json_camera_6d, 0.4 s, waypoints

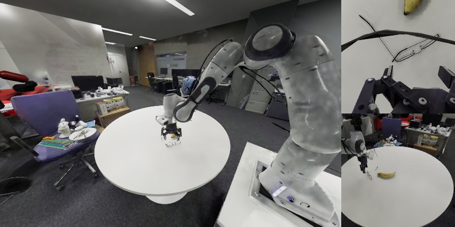R 8 197 725, 4 91 42, 99 4 -17, 87. Camera 571, 0 -90 -44
{"arm": {"position": [0.008, 0.197, 0.725], "rotation": [0.168, -0.424, 0.890, 0.985, 0.037, -0.168], "gripper": 0.087}}

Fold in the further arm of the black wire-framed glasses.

{"arm": {"position": [-0.001, 0.195, 0.726], "rotation": [0.166, -0.429, 0.888, 0.986, 0.069, -0.151], "gripper": 0.087}}
